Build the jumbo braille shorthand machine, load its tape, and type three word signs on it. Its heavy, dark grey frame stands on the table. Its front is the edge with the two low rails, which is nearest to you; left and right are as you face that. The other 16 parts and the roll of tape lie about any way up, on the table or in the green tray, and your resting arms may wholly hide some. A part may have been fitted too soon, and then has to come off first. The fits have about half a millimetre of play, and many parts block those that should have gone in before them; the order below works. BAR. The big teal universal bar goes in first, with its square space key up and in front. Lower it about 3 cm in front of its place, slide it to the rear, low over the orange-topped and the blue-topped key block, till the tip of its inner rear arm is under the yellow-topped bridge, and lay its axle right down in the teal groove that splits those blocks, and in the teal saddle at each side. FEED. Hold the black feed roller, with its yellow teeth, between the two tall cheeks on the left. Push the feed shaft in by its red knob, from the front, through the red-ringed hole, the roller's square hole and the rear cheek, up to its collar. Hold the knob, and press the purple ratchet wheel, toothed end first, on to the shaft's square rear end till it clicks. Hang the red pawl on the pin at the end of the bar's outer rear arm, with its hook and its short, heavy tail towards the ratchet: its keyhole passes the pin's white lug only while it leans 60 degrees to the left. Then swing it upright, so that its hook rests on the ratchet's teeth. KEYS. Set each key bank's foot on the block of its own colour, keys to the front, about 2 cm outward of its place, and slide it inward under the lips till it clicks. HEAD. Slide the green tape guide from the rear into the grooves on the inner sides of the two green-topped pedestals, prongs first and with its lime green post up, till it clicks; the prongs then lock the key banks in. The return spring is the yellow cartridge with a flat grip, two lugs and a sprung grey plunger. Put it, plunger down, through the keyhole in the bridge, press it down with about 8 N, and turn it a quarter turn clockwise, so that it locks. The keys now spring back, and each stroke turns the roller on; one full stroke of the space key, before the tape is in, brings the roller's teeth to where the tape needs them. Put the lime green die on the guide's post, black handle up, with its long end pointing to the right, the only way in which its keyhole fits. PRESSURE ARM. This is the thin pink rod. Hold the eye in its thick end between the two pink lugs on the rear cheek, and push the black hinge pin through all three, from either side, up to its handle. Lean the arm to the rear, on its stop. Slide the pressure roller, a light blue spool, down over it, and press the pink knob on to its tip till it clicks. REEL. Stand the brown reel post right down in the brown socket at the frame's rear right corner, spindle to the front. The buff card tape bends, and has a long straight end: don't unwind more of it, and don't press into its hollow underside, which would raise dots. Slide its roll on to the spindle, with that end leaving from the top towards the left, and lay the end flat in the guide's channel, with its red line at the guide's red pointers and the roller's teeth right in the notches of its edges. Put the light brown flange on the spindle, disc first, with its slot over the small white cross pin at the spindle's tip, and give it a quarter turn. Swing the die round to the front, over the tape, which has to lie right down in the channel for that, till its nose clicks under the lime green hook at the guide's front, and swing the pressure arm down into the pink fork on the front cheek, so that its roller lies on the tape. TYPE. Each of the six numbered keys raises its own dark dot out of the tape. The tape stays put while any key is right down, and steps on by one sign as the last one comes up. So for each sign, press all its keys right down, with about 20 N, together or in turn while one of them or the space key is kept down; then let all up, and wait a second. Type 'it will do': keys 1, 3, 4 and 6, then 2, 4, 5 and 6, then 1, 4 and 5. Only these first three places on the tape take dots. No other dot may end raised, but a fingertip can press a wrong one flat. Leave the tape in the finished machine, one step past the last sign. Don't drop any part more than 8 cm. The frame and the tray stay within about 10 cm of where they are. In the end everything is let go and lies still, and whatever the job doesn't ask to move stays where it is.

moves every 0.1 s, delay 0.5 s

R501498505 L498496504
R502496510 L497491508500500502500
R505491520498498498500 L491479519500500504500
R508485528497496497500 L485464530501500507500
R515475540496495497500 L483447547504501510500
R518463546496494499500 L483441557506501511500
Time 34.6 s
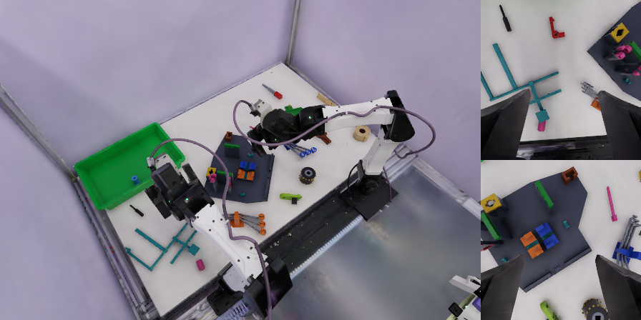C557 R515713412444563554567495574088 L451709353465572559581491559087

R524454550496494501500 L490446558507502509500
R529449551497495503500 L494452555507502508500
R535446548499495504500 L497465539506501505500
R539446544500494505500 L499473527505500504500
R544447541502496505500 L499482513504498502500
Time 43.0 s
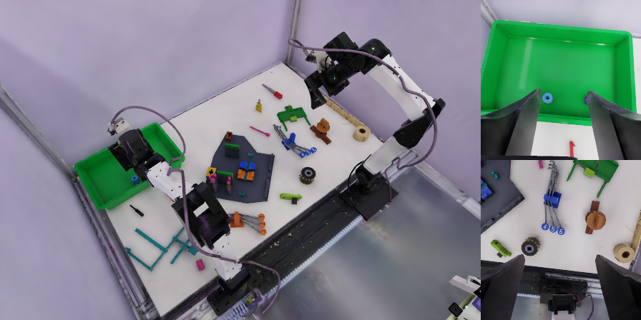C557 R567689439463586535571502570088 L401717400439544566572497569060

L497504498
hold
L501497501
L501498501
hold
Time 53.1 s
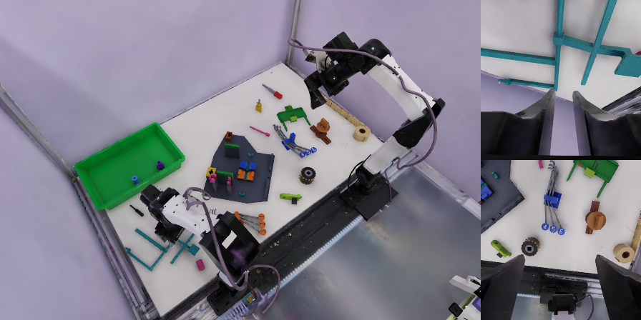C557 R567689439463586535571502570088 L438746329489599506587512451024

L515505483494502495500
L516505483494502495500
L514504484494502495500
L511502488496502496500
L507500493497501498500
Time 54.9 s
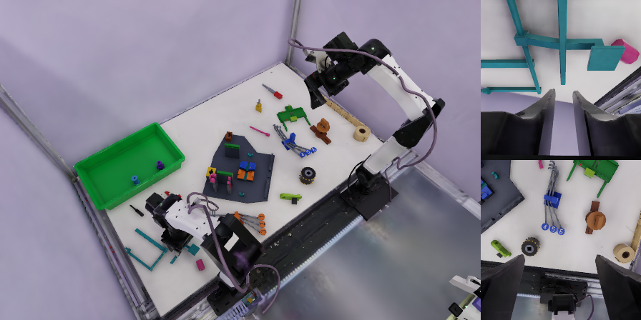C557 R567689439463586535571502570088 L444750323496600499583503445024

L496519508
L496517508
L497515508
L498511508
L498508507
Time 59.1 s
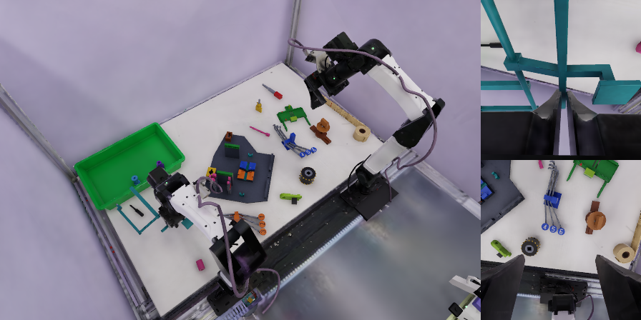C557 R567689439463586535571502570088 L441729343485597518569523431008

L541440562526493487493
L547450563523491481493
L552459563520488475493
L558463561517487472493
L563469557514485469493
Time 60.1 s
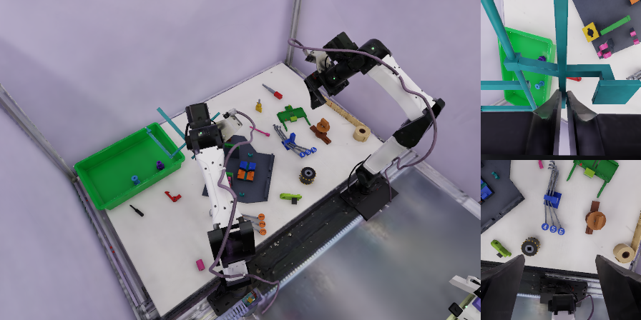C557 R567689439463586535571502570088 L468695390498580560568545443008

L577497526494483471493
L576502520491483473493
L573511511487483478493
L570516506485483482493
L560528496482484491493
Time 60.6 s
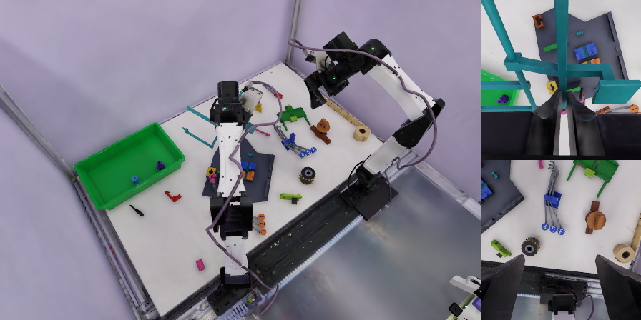C557 R567689439463586535571502570088 L496697408518579559587516453008

L551537488480486498492
L532543477479488507492
L517545471479489513492
L503540468480491516492
L495539466481493518492
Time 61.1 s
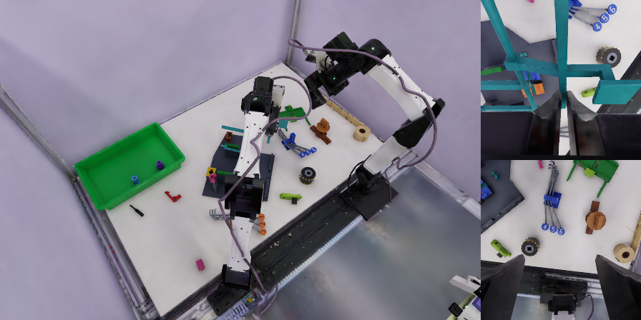C557 R567689439463586535571502570088 L527709414530584545593485465008

L490535467483494518492
L488532467484495518492
L488524473488496516492
L488518478491497514493
L488513485495497511493
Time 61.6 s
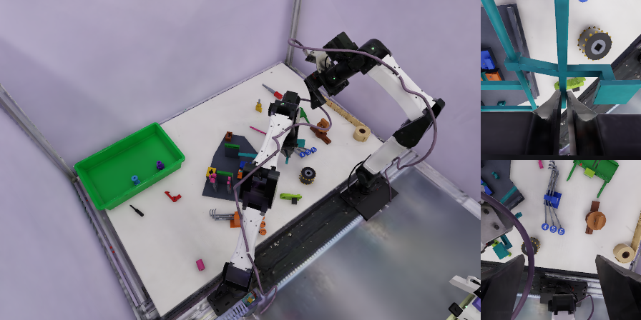C557 R567689439463586535571502570088 L541729403521596519596484476008

L488510489497497509492
L488507495499496507492
L489504500501496506492
L491502504503497504492
L491502504504497504492
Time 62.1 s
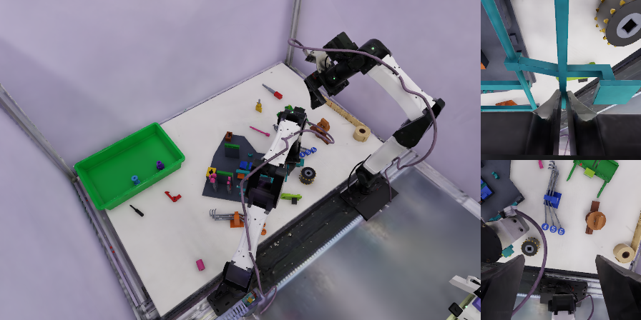C557 R567689439463586535571502570088 L540742392506600500597494478008

L492500504503497504492
L493496504504497504492
L494491505504497503492
L494491505504497503492
L493491504504497503492
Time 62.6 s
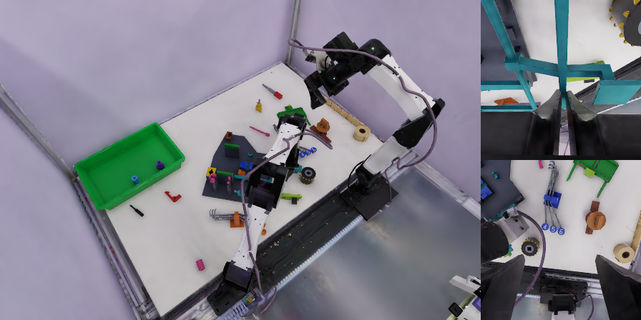C557 R567689439463586535571502570088 L538747389502600495598497478008

L494491504504497503492
L495491503504498503493
L496491503503498502492
L497491502503499501492
L498491501
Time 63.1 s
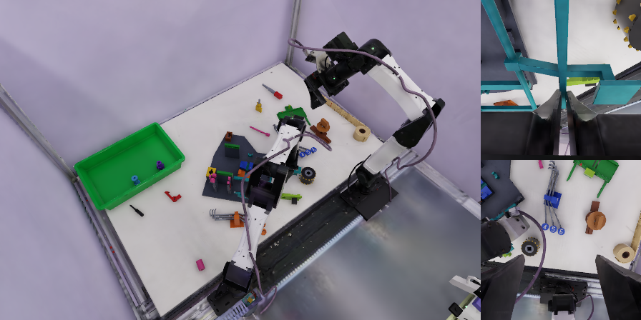C557 R567689439463586535571502570088 L538749389501600494598498478008

L500491501
L500492501
L500493500
L500496500
hold
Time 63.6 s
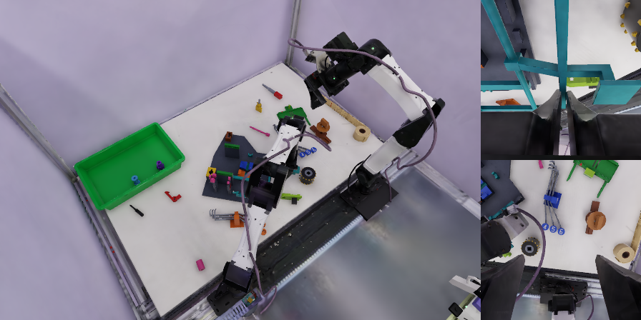C557 R567689439463586535571502570088 L537749390498600496598501480008

hold
L500503499
L500502499
L500502499
L500502499
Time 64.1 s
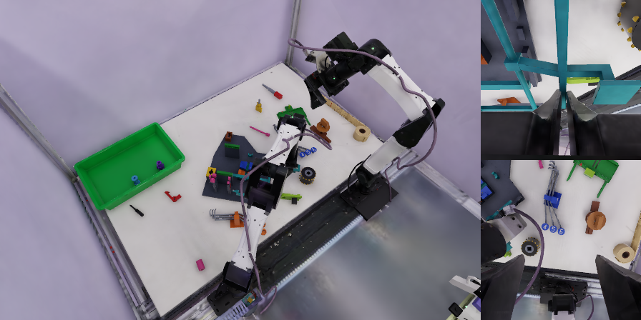C557 R567689439463586535571502570088 L537746390498600499598501481008

L500502499
L500502500
L500502500
L500502500
L498505501
L497508501500500501492
L495512501
L494516501
L493514503
L492510504
L493505505
L495501504
L496500503
L497499502
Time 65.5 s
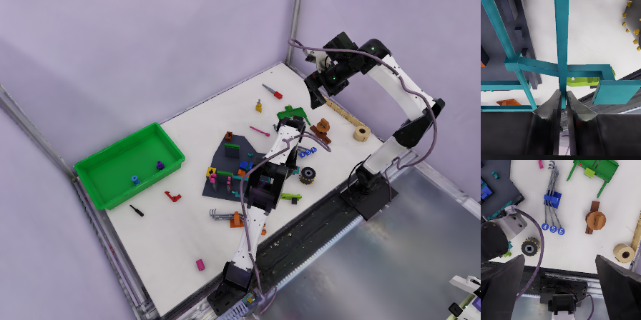C557 R567689439463586535571502570088 L536749389498600497598502480008

L497499502
L497499502
L497499502
L498499501
L498499501
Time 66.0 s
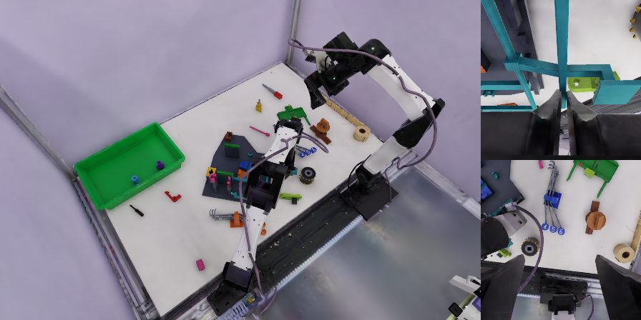C557 R567689439463586535571502570088 L535751390498600498598502481008

hold
hold
hold
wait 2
L497499501
L492500502
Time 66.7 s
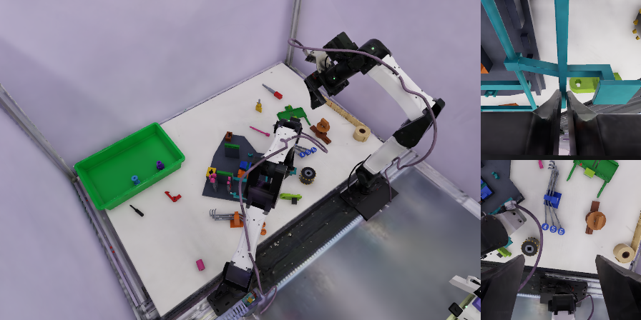C557 R567689439463586535571502570088 L534751390498600498598502481008

L488501503
L485501504
L483500505
L481500505
L480500504
L479500504
L479500504
L480500504
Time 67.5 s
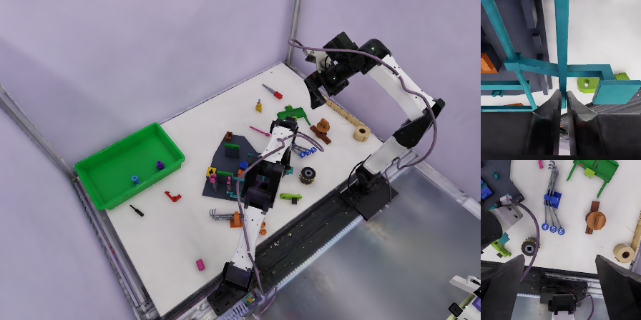C557 R567689439463586535571502570088 L530751391497600498598502481008

L480500504
L481501504
L485502503
L488503503
L491504502499501500492
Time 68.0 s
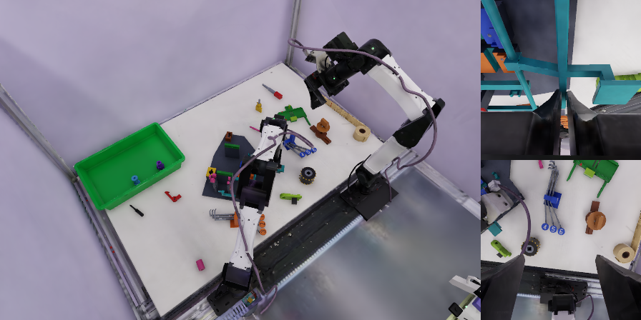C557 R567689439463586535571502570088 L522751393498600498598502482008

L493504503
L496505502
L498506502
L500506501
L501506501
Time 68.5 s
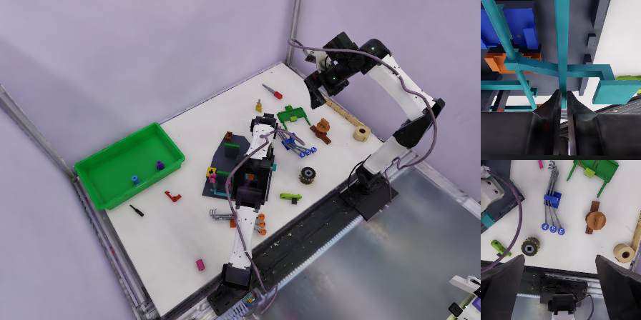C557 R567689439463586535571502570088 L515751394498600498598502482008

L501506501
L501506500
L501506500
L501506500
L501506500
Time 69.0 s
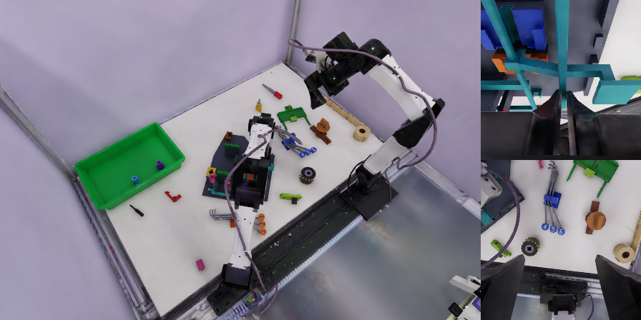C557 R567689439463586535571502570088 L513752395498600498598502481008

L501505499
L501505499
L500505499
L500505499
L500505499
L500505499
L500504499
L500503499
L500501500
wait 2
L501500500
